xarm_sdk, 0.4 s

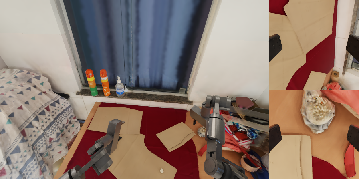R 593 -454 75, 15 -24 -96, -85 -53 0, 94. L 552 88 118, 73 -25 -64, 60 -21 77, 94. Base. Camera 55 -2 829, 79 0 -61, 0 -100 -1
right.set_servo_cartesian([592.5, -453.8, 75.1, 179.7, -16.3, -57.9])
right.set_gripper_position(850)
left.set_servo_cartesian([551.6, 88.1, 117.8, 129.6, 0.0, 70.9])
left.set_gripper_position(847)
base.move(0.0, 0.0, 0.0)

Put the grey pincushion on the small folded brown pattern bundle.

right.set_servo_cartesian([594.0, -457.8, 74.1, 179.9, -16.0, -59.5])
right.set_gripper_position(848)
left.set_servo_cartesian([551.6, 88.1, 117.9, 129.6, 0.0, 71.0])
left.set_gripper_position(850)
